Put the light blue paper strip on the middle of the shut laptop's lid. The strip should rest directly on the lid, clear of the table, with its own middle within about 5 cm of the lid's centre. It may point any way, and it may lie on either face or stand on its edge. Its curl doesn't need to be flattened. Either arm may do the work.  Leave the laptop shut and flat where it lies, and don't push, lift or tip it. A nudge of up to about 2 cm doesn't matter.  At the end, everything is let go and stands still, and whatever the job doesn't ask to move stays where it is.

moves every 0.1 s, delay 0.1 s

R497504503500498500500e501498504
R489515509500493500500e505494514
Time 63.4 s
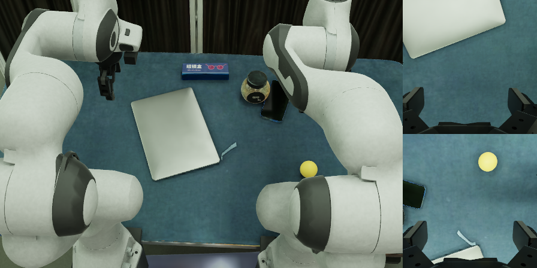C557 R566743439498600498495498400085e561656323 L446741447499600499493499400085e436656329

R476533517500486500500e510488529
R461555524500478500500e513482549
R447576525498471499500e512477570
R437592520497466499500e507477587
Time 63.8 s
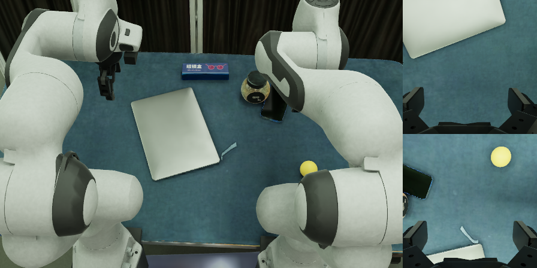C557 R557752445499600502512503401085e564653330 L446741447499600499493499400085e436656329

R432600511496463498500e498480597
R432600501497462498500e488487598
R438595491497463498500e480494593
R447583484498467498500e475501581
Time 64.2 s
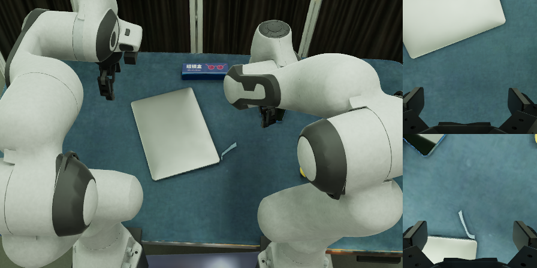C557 R539776447499600502543502410085e564649349 L446741447499600499493499400085e436656329

R460567482498472498500e475504565
R475547485499480498500e480505545
R490528492499488499500e488504527
R500514498500493499500
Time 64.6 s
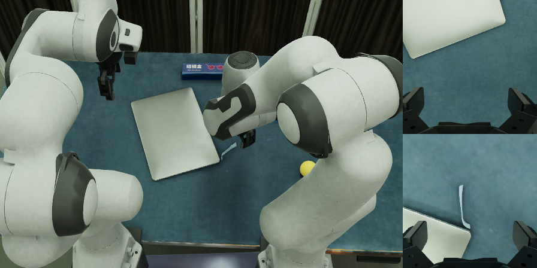C557 R524795441499600500565500424085e558649368 L446741447499600499493499400085e436656329

R504506501500496499500
R505504501
R503504501
R503504500
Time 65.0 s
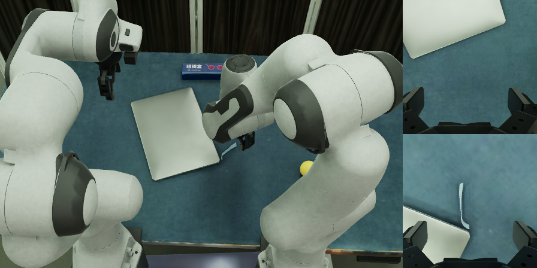C557 R525796441500600500566500425085e557649369 L446741447499600499493499400085e436656329

R502504500
R501504500
R501504499
R500503499
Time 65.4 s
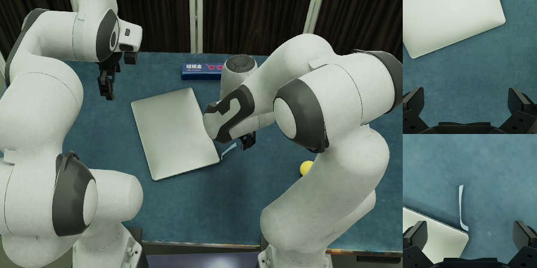C557 R525796441500600500568500426085e557649370 L446741447499600499493499400085e436656329

R500503499
hold
hold
hold
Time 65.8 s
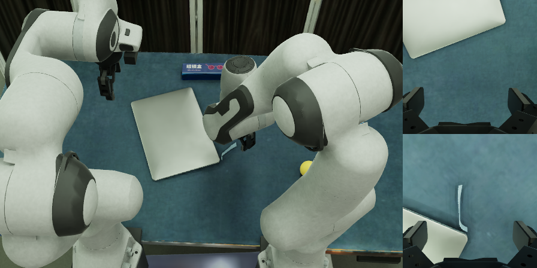C557 R525797441500600500568499426085e557650371 L446741447499600499493499400085e436656329

hold
hold
R498506504500500500460
R496513508500500500460
R495524510500500500460
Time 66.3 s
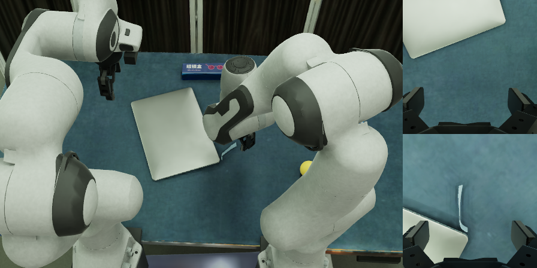C557 R525797441500600500568500426074e556650372 L446741447499600499493499400085e436656329

R494533511499500500472
R495537511499500500488
R495538510
R495533509
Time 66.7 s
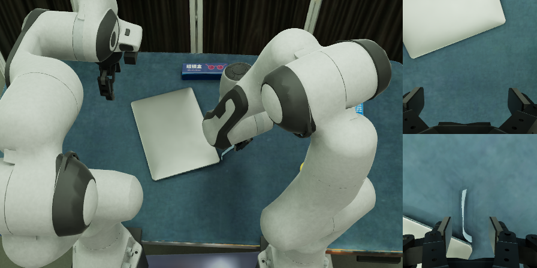C557 R525807443500600501568501427038e552653381 L446741447499600499493499400085e436656329

R496527508
R496518507
R496512506
R496505506
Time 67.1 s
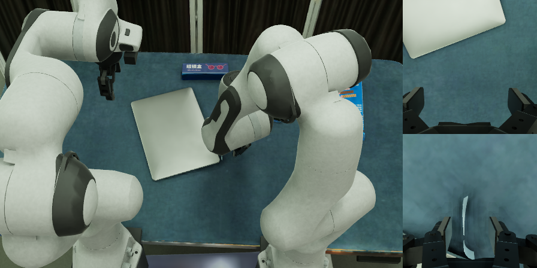C557 R524813444501600500568500427038e548656389 L446741447499600499493499400085e436656329

R496502505
R496500505500500501462
R496499505500500501462
R497499504500501501465
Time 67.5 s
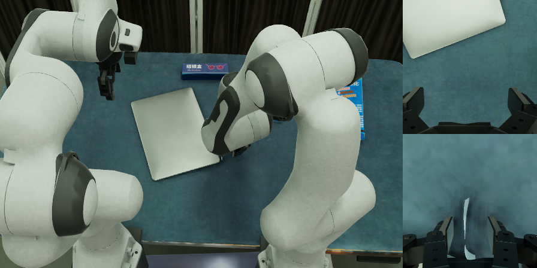C557 R524814444501600500568500427027e548657390 L446741447499600499493499400085e436656329

R497499504500501501481
R497500503
R498500502
R498501500
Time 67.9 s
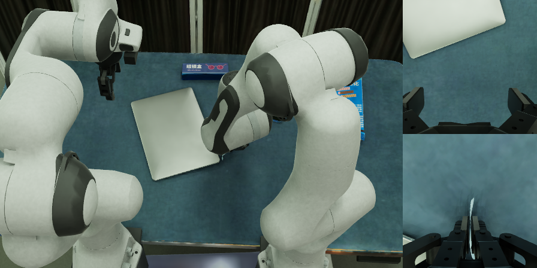C557 R524814445500600501568500427003e548657390 L446741447499600499493499400085e436656329

hold
hold
hold
hold
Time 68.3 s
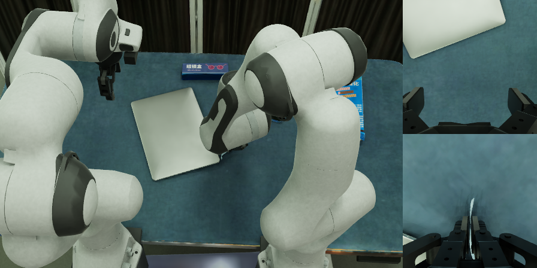C557 R523814445500600500568500427003e548657390 L446741447499600499493499400085e436656329

R501495500
R501489500
R499478500
R498467500
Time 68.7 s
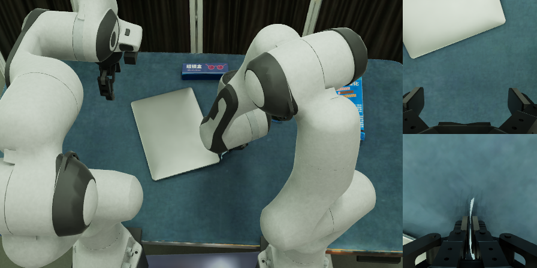C557 R523814445500600500568500427003e548657390 L446741447499600499493499400085e436656329

R495460501
R493455501
R494463498
R497473496
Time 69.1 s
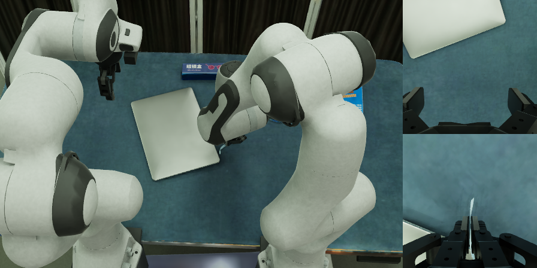C557 R522807447500600499568500427003e550655386 L446741447499600499493499400085e436656329

R499483494
R501489492
R501491492
R501491492
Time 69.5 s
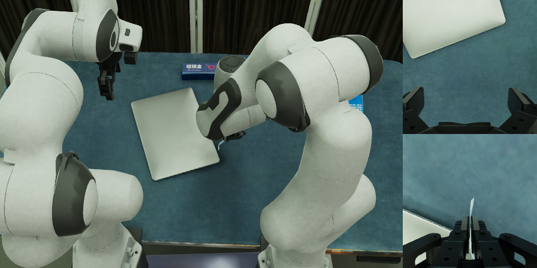C557 R521804448499600500569500427003e551653382 L446741447499600499493499400085e436656329

R501491493
R501492494
R501494495
R502497497
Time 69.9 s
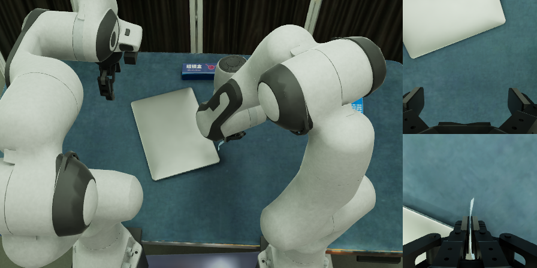C557 R521802446499600500568500427003e552652380 L446741447499600499493499400085e436656329

R502499499
R502501501
R502502502
R501503503
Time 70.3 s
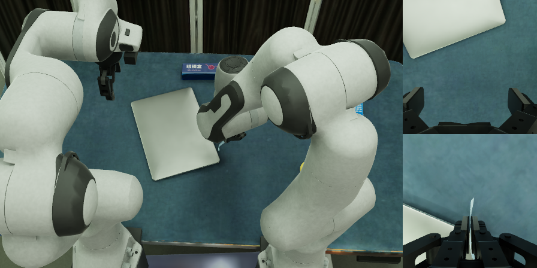C557 R521801445499600500568501426003e553652378 L446741447499600499493499400085e436656329

R500503502
R500503502
R499503502
R499503502
R499503502
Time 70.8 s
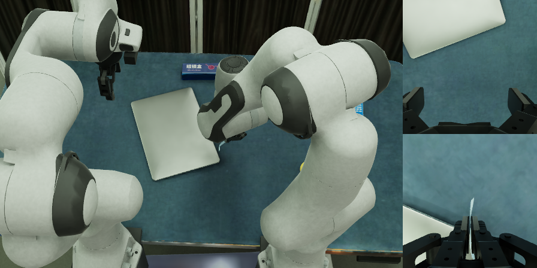C557 R521801445499600500568501427003e553652378 L446741447499600499493499400085e436656329

R499503502
R500503502
R500503502
R499502502
R499502502
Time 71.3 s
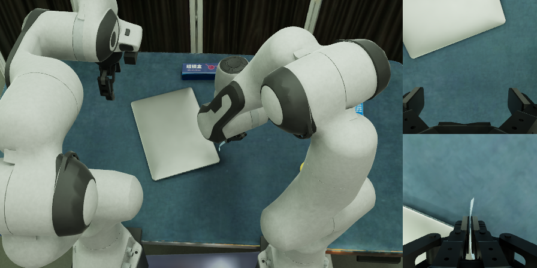C557 R521801445500600500568500427003e553652378 L446741447499600499493499400085e436656329

R499501503
R499501502
R499500502
hold
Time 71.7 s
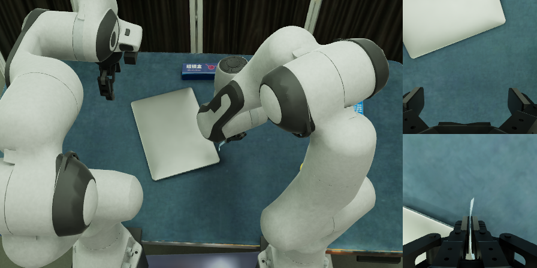C557 R521802446500600500568500427003e553652379 L446741447499600499493499400085e436656329

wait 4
R491496503
R482492507
R466490513
R454489517
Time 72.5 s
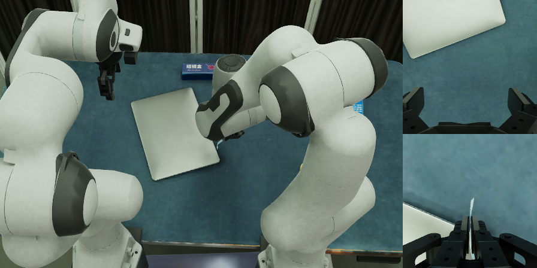C557 R519801447499600501568501426003e552652379 L446741447499600499493499400085e436656329

R440491522
R430495526
R430502527
R434508527
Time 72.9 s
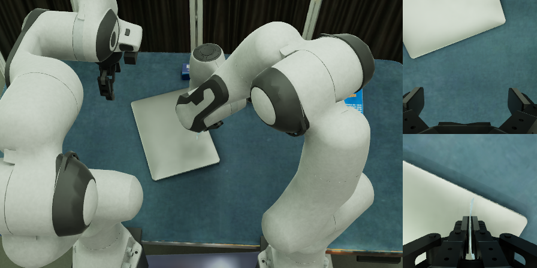C557 R502796453499600502568502426003e547654382 L446741447499600499493499400085e436656329

R446516524497500499497
R456521521497500499497
R470525515
R480526510
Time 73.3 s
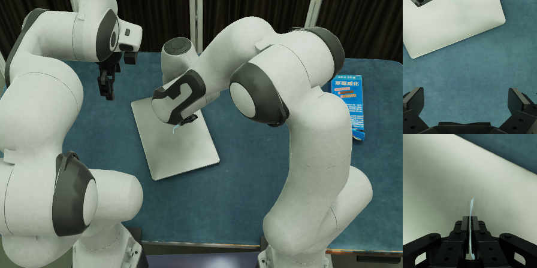C557 R486800460499600501568501427003e539660391 L446741447499600499493499400085e436656329

R488523505
R492518503
R494511502
R495506502
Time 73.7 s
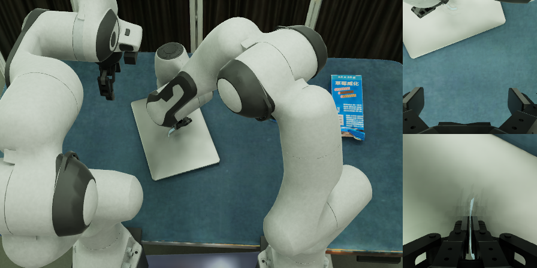C557 R483809462500600499568499426003e534665397 L446741447499600499493499400085e436656329

R495500501
R495497501
R496497501501500500537
R496497501501500500537
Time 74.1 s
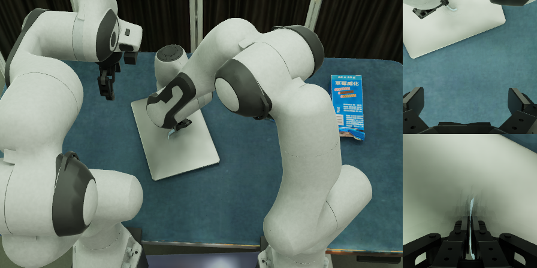C557 R482810462500600499568499426004e534666398 L446741447499600499493499400085e436656329

R496498501501500501536
R497498501501500501522
R497498502501500501509
R498497501
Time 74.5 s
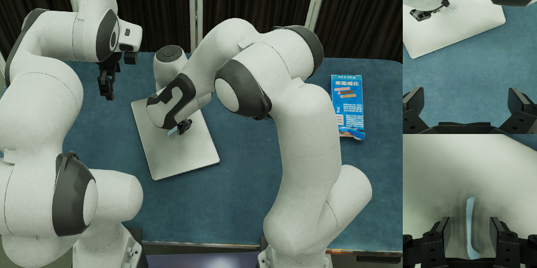C557 R482810462501600499568499426040e533666398 L446741447499600499493499400085e436656329

R498491501
R498485501
R499473500
R500462499
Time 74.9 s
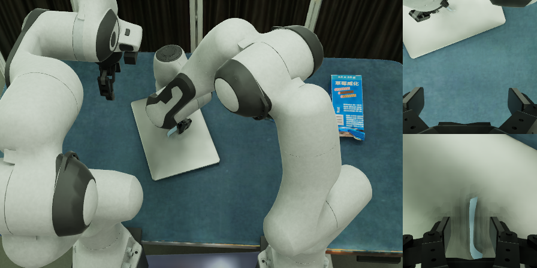C557 R481810463500600500568500426040e534666398 L446741447499600499493499400085e436656329

R501450496
R502442494
R503445493
R503451491
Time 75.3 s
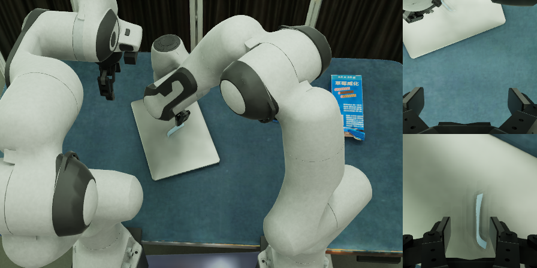C557 R481800464500600501568501426040e536663394 L446741447499600499493499400085e436656329

R503467490
R503480489
R503490488
R503494488
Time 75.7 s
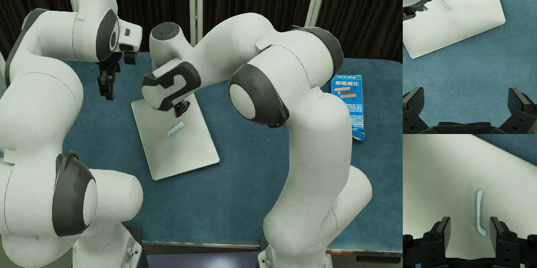C557 R481791465500600502568501426040e539659389 L446741447499600499493499400085e436656329

R503494488
R502493490
R502493492
R502493495
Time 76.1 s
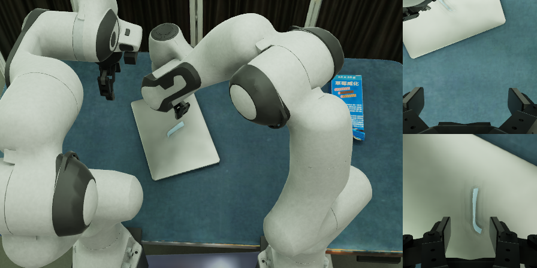C557 R481791463501600501568500427040e540659389 L446741447499600499493499400085e436656329

R502495497
R502498499
hold
R500502502
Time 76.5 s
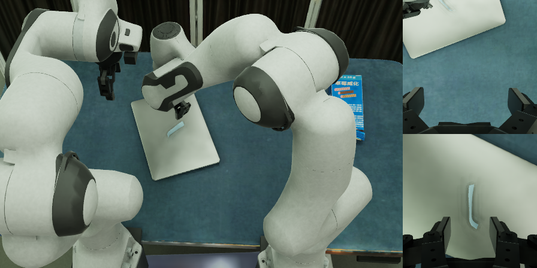C557 R482789462500600500567500426040e541657387 L446741447499600499493499400085e436656329

R499503502
R498502502
R498502502
R498502502
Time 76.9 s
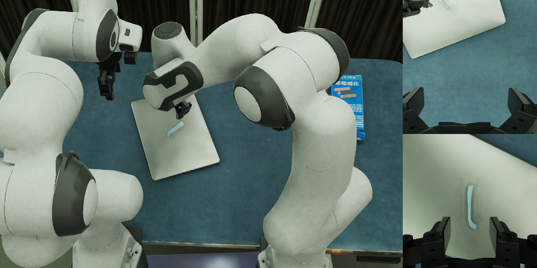C557 R482789462500600500568500426040e541657387 L446741447499600499493499400085e436656329

R498502502
R498502502
R498502502
R498502502
R498502502
R498502502
R498502502
R498502502
R498502502
R498501502
hold
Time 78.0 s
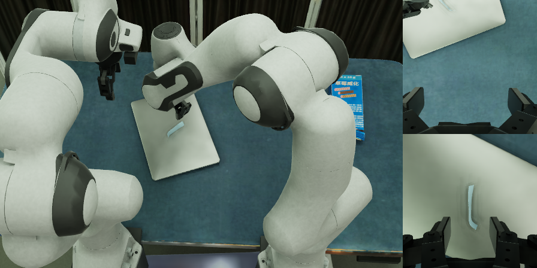C557 R482790462500600500568500426040e541658387 L446741447499600499493499400085e436656329

hold
hold
hold
hold
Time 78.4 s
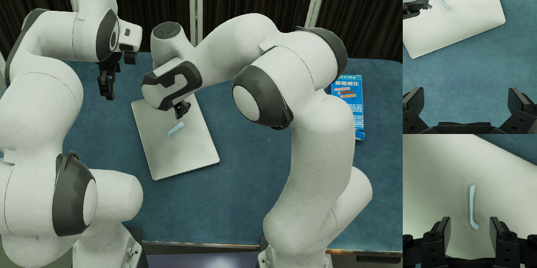C557 R481790462500600500568500426040e541658388 L446741447499600499493499400085e436656329

hold
hold
hold
hold
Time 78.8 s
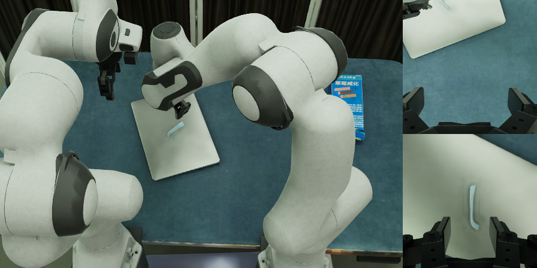C557 R481790462500600500568500426040e541658388 L446741447499600499493499400085e436656329

hold
hold
hold
hold
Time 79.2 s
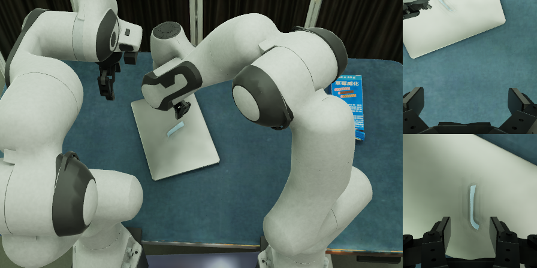C557 R481790462500600500568500426040e541658388 L446741447499600499493499400085e436656329

hold
hold
hold
hold
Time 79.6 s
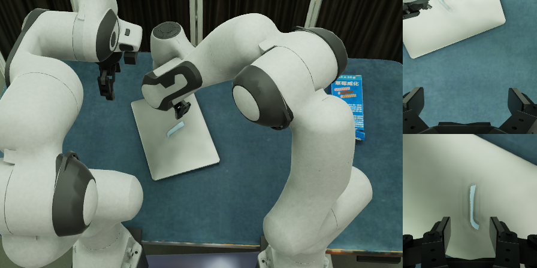C557 R481790462500600500568500426040e541658388 L446741447499600499493499400085e436656329

done
